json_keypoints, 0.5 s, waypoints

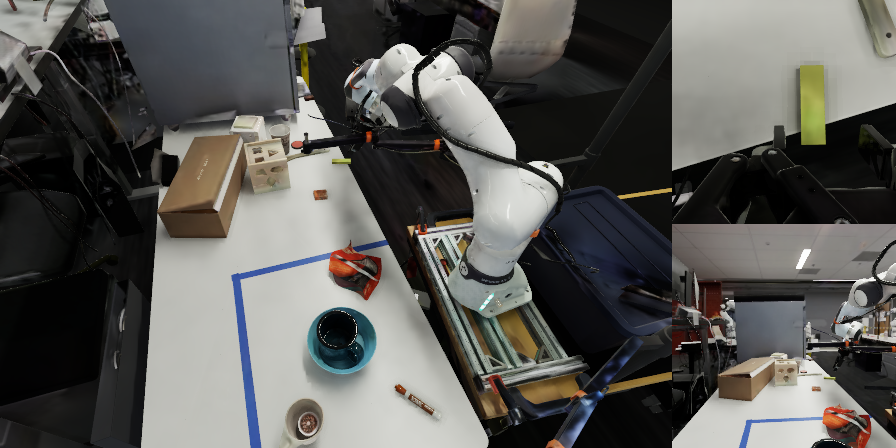R 213 -696 77, 43 -7 -90, -17 -99 0, 55. Camera 469 434 899, -11 -66 -74, -99 17 0
{"arm": {"points": [161.1, -688.0, 184.8, 218.8, -659.6, 76.8, 206.2, -733.4, 76.6]}}

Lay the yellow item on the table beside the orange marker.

{"arm": {"points": [188.9, -692.6, 126.5, 245.9, -664.4, 18.0, 233.2, -738.2, 18.1]}}
